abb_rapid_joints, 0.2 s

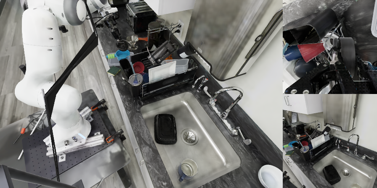R joints 43 32 7 -88 -31 93 88, 483 363 224, 12 -59 -80, 53 72 -45, 23. Camera 120 -489 841, 32 51 -80, 85 -53 0
MoveAbsJ [43.2,31.6,7.1,-88.0,-31.4,93.3,88.1], vmax, fine, tool0;
g_MoveTo 22.6;

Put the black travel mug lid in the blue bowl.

MoveAbsJ [44.2,40.6,8.4,-76.1,-33.4,90.0,72.8], vmax, fine, tool0;
g_MoveTo 0.4;
